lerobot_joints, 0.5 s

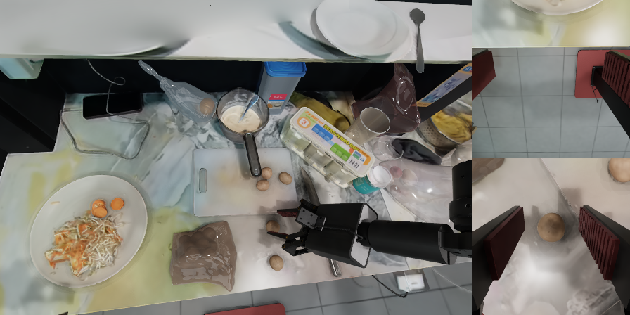R joints -32 69 47 -85 55 78 12, 497 7 67, 23 35 -91, 83 -56 0, 50. L joints 50 72 -95 -113 -48 143 -49, 370 463 143, 0 1 -100, -2 -100 -1, 86. Camera 433 176 618, 40 -14 -91, -10 -99 11
{"right_j1.pos": -31.5, "right_j2.pos": 68.8, "right_j3.pos": 47.4, "right_j4.pos": -85.4, "right_j5.pos": 55.4, "right_j6.pos": 77.5, "right_j7.pos": 12.2, "right_grip.pos": 59, "left_j1.pos": 50.0, "left_j2.pos": 72.2, "left_j3.pos": -94.7, "left_j4.pos": -113.5, "left_j5.pos": -47.9, "left_j6.pos": 143.4, "left_j7.pos": -49.4, "left_grip.pos": 100}

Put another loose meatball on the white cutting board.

{"right_j1.pos": -33.6, "right_j2.pos": 69.1, "right_j3.pos": 46.7, "right_j4.pos": -84.9, "right_j5.pos": 54.2, "right_j6.pos": 75.0, "right_j7.pos": 12.3, "right_grip.pos": 53, "left_j1.pos": 50.0, "left_j2.pos": 72.2, "left_j3.pos": -94.7, "left_j4.pos": -113.5, "left_j5.pos": -47.9, "left_j6.pos": 143.3, "left_j7.pos": -49.4, "left_grip.pos": 100}
